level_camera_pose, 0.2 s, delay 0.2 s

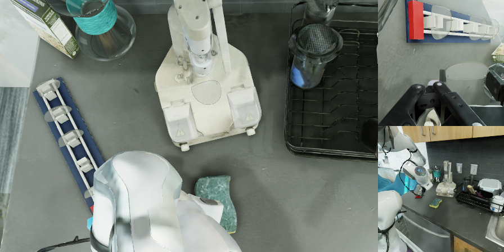R -190 772 165, -52 68 51, -33 -71 62, 57. Camera 888, -10 95 31, 99 10 0
R453693291448568551467429562057

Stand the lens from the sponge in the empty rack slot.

R443691295450568554500438578017
